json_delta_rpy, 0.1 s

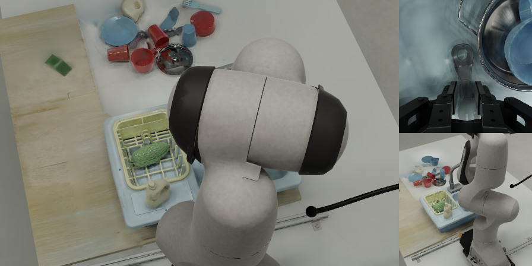R 323 -174 58, 3 -4 -100, 27 96 -3, 21. Camera -243 109 1294, 45 -12 -88, -26 -96 0

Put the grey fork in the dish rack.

{"arm": {"grip": 0.00}}
